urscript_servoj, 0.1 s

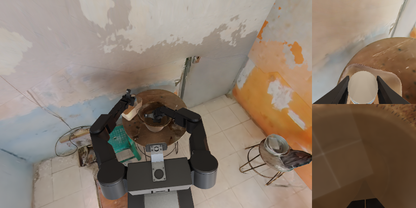R joints -61 9 89 -46 -39 36 37, 540 -16 51, 19 25 -95, 98 -6 18, 0. L joints 63 -22 -82 42 72 -7 -8, 709 144 179, 78 -42 -46, -48 -88 0, 39. Camera -164 7 1325, 56 -3 -83, -10 -99 -3
servoj([-1.0714, 0.1629, 1.5571, -0.8004, -0.6742, 0.6354, 0.6521]) # right
rq_move(255) # right
servoj([1.1017, -0.3756, -1.4252, 0.7329, 1.2515, -0.1156, -0.1311]) # left
rq_move(155) # left

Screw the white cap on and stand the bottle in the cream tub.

servoj([-1.0867, 0.1570, 1.5546, -0.7946, -0.6679, 0.6380, 0.6405]) # right
servoj([1.0687, -0.3594, -1.4076, 0.7387, 1.2304, -0.1219, -0.1481]) # left
rq_move(255) # left
